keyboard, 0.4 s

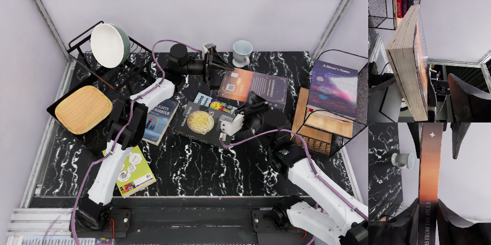R 199 714 504, -37 20 91, -4 -98 20, 22. L 144 719 599, 99 -5 -11, -3 -98 18, 62. Camera 975, -1 86 50, 100 1 0

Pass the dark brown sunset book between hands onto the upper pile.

R> d1 x22 L> a25 w3
